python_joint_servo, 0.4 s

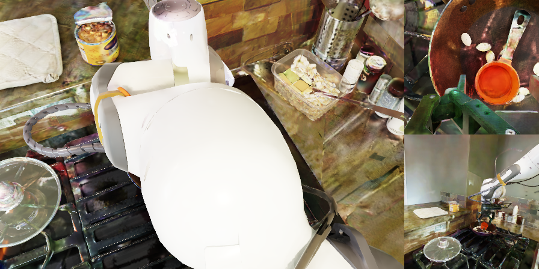R joints -15 14 1 -114 0 128 26, 575 -142 105, -3 0 -100, 65 76 -2, 78. Camera 152 -6 815, 51 -21 -83, -38 -93 0
arm.servo_j([-0.258, 0.241, 0.016, -1.989, -0.001, 2.226, 0.462])
arm.gripper.move(0.078)

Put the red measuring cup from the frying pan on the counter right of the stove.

arm.servo_j([-0.258, 0.261, 0.016, -2.020, -0.003, 2.306, 0.463])
arm.gripper.move(0.038)
